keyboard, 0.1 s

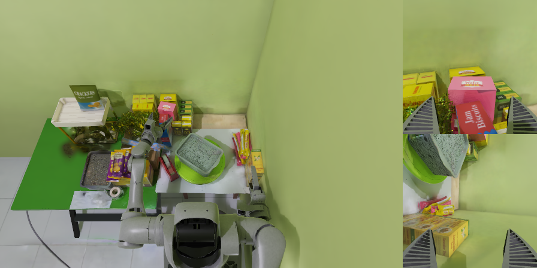R 225 1113 420, 0 34 94, -2 -94 34, 119. L -270 1191 847, 23 28 93, 97 0 -24, 119. Camera 1422, -2 86 51, 100 2 0

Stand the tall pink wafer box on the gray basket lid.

L> f1 w2
